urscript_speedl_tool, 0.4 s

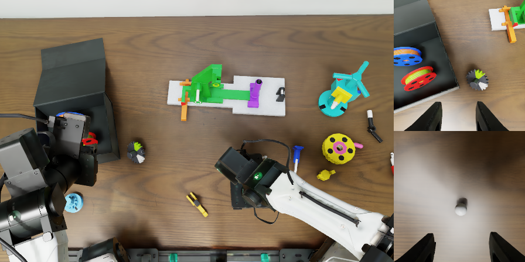R 117 852 116, 0 100 2, 100 0 3, 44. L -237 655 193, 10 75 65, 99 1 -16, 27. Camera 915, -2 94 33, 100 2 0

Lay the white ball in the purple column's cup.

speedl(in_tool([-0.001, 0.001, -0.002, 0.00, -0.01, 0.00]), a=5) # right
rq_move(132) # right
speedl(in_tool([0.000, 0.000, 0.000, 0.00, 0.00, 0.00]), a=5) # left
rq_move(180) # left
